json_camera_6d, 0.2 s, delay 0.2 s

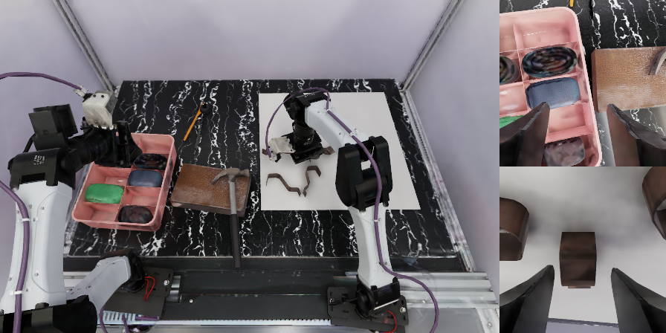R 200 -51 961, 9 47 88, -37 -80 47, 52. L -297 -44 720, 28 -33 90, 96 15 -24, 53. Camera 852, -1 -51 -86
{"right": {"position": [0.200, -0.051, 0.961], "rotation": [-0.924, 0.370, -0.100, -0.372, -0.804, 0.465], "gripper": 0.052}, "left": {"position": [-0.297, -0.044, 0.720], "rotation": [0.052, -0.933, -0.356, 0.960, 0.145, -0.240], "gripper": 0.053}}

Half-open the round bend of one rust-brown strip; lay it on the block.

{"right": {"position": [0.201, -0.046, 0.967], "rotation": [-0.932, 0.351, -0.090, -0.351, -0.810, 0.470], "gripper": 0.052}, "left": {"position": [-0.297, -0.044, 0.720], "rotation": [0.052, -0.932, -0.358, 0.960, 0.146, -0.240], "gripper": 0.052}}
